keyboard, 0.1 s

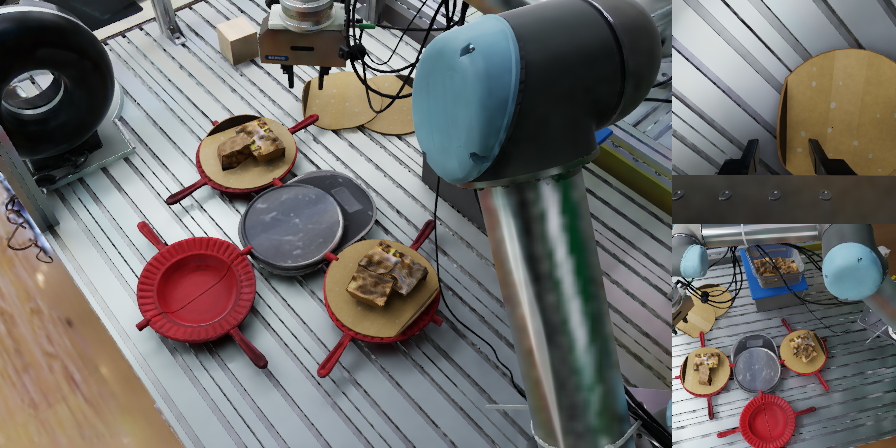R -38 687 810, 0 100 1, 100 0 -8, 43. Camera 729, 2 81 59, 100 -2 0

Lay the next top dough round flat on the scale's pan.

> f6
